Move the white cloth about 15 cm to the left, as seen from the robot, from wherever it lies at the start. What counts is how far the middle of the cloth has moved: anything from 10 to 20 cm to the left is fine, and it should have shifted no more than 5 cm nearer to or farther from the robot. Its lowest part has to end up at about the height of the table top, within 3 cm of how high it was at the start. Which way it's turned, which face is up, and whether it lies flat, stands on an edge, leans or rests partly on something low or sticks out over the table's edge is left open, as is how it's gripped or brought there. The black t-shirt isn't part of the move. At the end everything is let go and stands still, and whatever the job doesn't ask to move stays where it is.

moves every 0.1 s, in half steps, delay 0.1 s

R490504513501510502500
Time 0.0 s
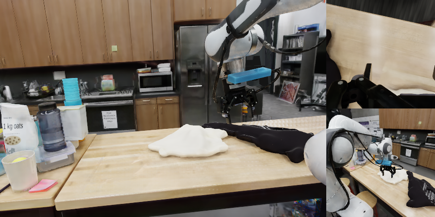C514 R566564431516598486405512472089e592465331

R482510526504518502500
R468516549508534503500
R455520567510544505500
R444524579511552507500
R442526586511554507500
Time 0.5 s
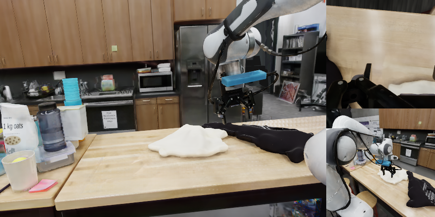C514 R562566436513598488402512487089e591465335

R442528589511556507500
R442528589511558507500
R444528588509558508500
R444528588509558508500
R459518566508540506500
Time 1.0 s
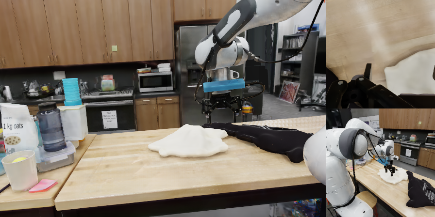C514 R553572449507599492403509521089e587466347

R461518562508538506500
R462516557508536506500
R463514555508536506500
R471510543505526506500
R474510538504524505500
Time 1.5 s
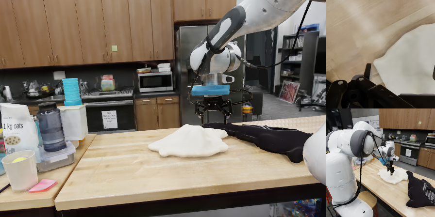C514 R547576458504600496410505542089e584467355

R477508535504522505500
R476506534504520505500
R479506531504518505500
R481506530504516505500
R482506528504516505500
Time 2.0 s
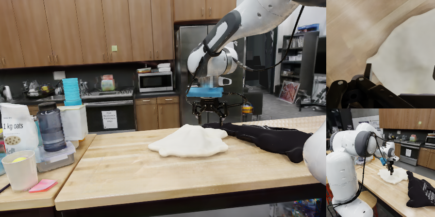C514 R545578462502600498415503552089e583469359

R481506527504516505500
R482506526503514503500
R484504521501512504500
R486500517501508504500
R489498515501506504500
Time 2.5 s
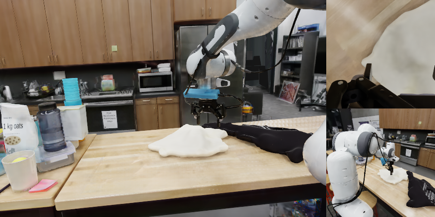C514 R543579465502600499418502558089e583469361

R489498512
R491496511
R491498511
R492498509
R495500507
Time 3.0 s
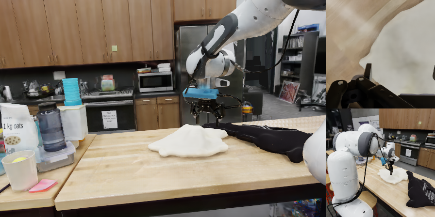C514 R542579466500600500419501559089e583469362

R498500504
hold
hold
hold
hold
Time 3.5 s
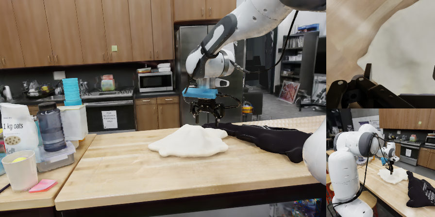C514 R542579467500600500420500560089e582470363

R490518519
R480536541
R481536540
R483552541
R486556539
R489554536
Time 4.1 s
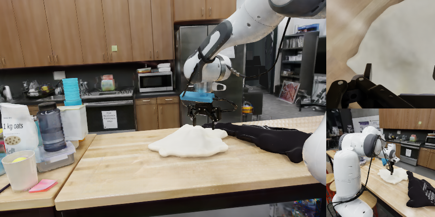C514 R539584472498600499420499560089e581472369

R491538526
R496532520
R499528514502498493500
R501526510502498493500
R501524507502498493500
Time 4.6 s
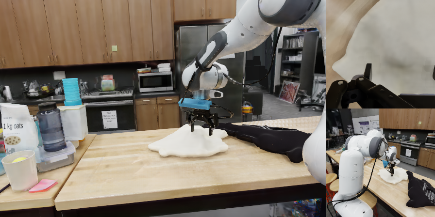C514 R537592475498600499420499560089e579476375

R502522506503498495500
R504522507503498495500
R504520507503496495500
R504520505502496493500
R505516503502496493500
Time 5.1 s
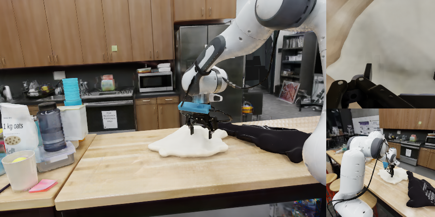C514 R537596476497600499421499561089e579477378

R505510503502496493500
R505506503503496495500
R505504503503496495500
R505504503502496493500
R506504500502496493500
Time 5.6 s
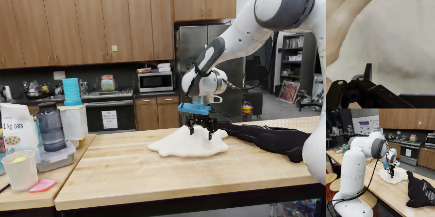C514 R537597476498600499420499560089e578478378

R504504502502498493500
R503504500
R503504500
R503504500
R503504500
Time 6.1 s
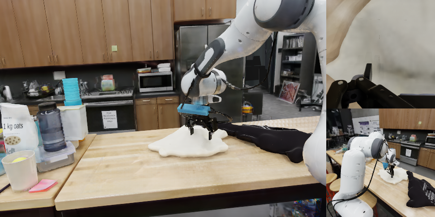C514 R537597477500600500420500559089e578478378

R503504500
R503504500
hold
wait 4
R502502499500500500460
R502500499500500500460
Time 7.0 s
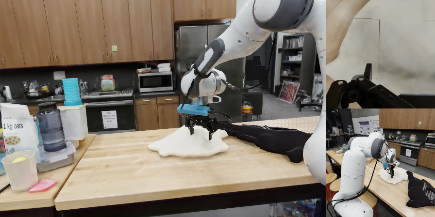C514 R537597477501600500420500560088e578478379

R503502497498500501460
R505506490497500500460
R504508489497500500460
R502508487497500500460
R502508487497500500460
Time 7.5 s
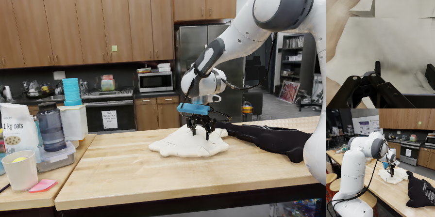C514 R537597478500600501420500560065e578478379

R502508487497500500460
R502508487
R502508487
R502508487
R502506487
R481500484
R462492480
R434490475
R407488472
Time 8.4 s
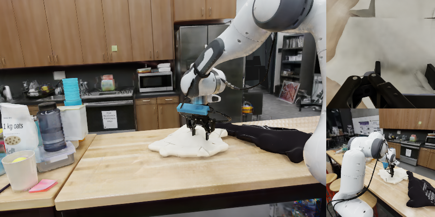C514 R536597478501600501420500560065e577478379

R393484470
R389484474
R392486479
R402486484
R427486489
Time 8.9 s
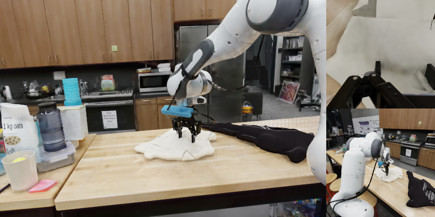C514 R518597473501600501420500560065e572480379

R437488491
R444490493
R445490492
R448492489
R454492489
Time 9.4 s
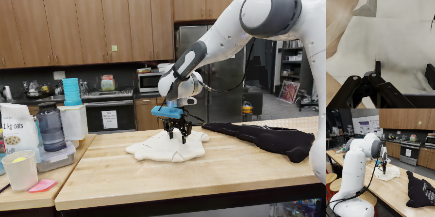C514 R509597472501600501420500560065e569481380

R460492490
R462494490
R462494490
R464494489
R464496489
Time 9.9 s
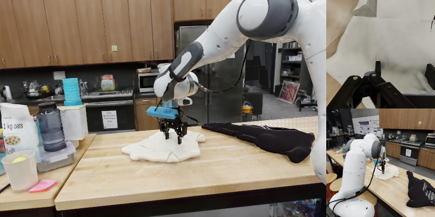C514 R504597471501600501420500560065e567483381

R470496489
R475496490
R480496488
R481494490
R484496490
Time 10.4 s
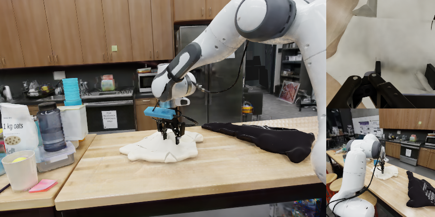C514 R502597471501600501420500560065e567483382

R491496492
R496496495
R502496499
R503496500
R503496500
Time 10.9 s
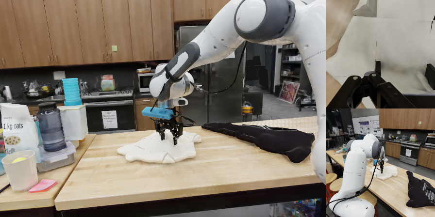C514 R500597470501600500420501560065e566484382

R503496500
R503496500
R503496500
R503496500
R503496500
R503496500
R503496500
R503496500
R503496500
R502496499
R502496499
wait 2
R502496499500498500524
R502494499500498500524
R502492499500498500525
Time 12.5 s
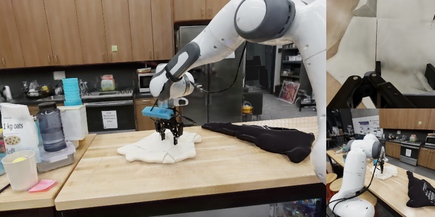C514 R500597470501600499420501560068e566484382

R500490500501498502518
R499472498501498502509
R497458497
R497426497
R497400497
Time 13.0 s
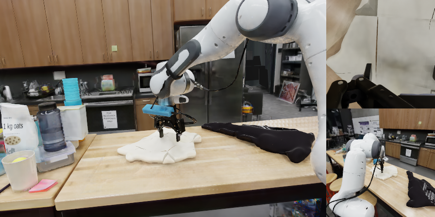C514 R501593470501600500420501560089e567482381

R497386500
R497384500
R496420501
R496458501
R496490501
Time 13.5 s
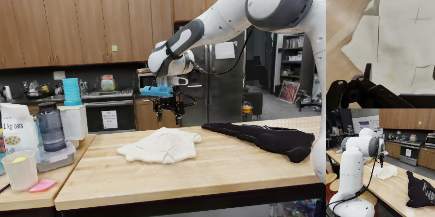C514 R501574469500600500420500560089e570478375

R495506504
R495508504
R494508505
R494508505
R494508505
R494504505
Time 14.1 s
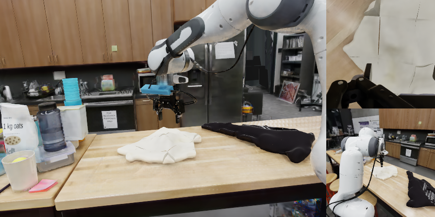C514 R501573469501600500420501560089e570478375

R495500507
R495498507
R495498504
hold
hold
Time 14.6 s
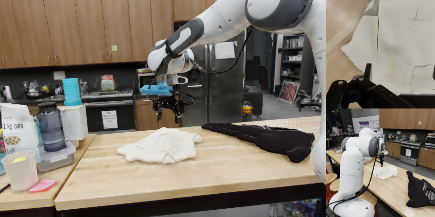C514 R500574470500600500420500559089e569478375

hold
hold
hold
hold
hold
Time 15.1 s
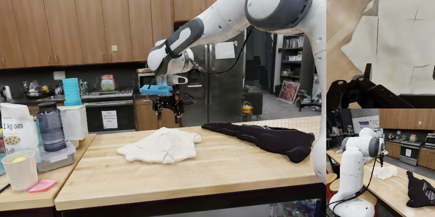C514 R500574470500600500420500559089e569478376

hold
hold
hold
hold
hold
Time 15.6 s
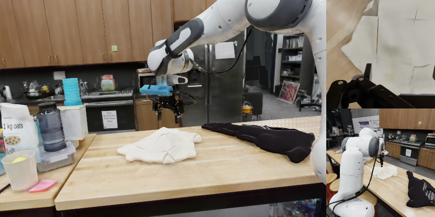C514 R500574470500600500420500559089e569478376

hold
hold
hold
hold
hold
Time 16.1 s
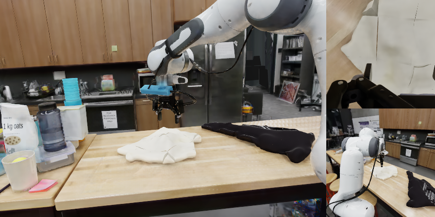C514 R500574470500600500420500559089e569478376

done
